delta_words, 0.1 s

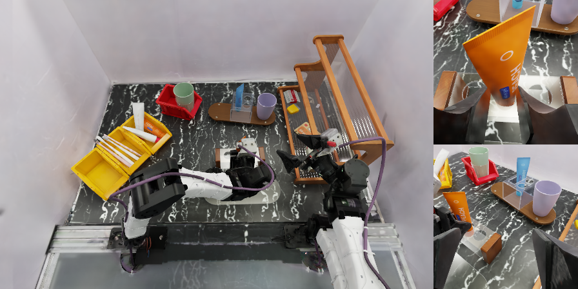R 223 622 369, -60 -5 80, 80 1 60, 90. L 70 749 407, -8 21 98, 100 -1 8, 29. Camera 849, -2 86 51, 100 2 0

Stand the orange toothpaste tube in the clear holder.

R right 0 tipaway 0 open 1 L right 3 down 5 away 2 tipright 1 close 29
